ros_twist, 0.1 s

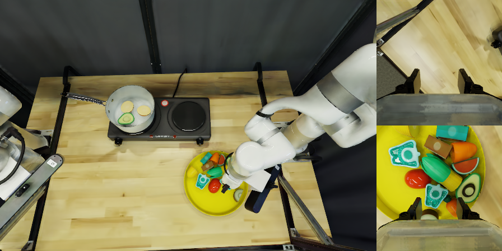R -156 -251 73, 0 -1 -100, 80 -60 1, 58. L -171 308 285, 0 0 -100, 80 -60 0, 59. Camera -299 -82 886, 40 -2 -91, -4 -100 1

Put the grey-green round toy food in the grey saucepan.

right_twist: {linear: {x: -0.092, y: -0.043, z: -0.004}, angular: {x: -0.01, y: 0.00, z: 0.10}}
right_gripper: {position: 0.063}
left_twist: {linear: {x: 0.000, y: 0.000, z: 0.000}, angular: {x: 0.00, y: 0.00, z: 0.00}}
left_gripper: {position: 0.060}
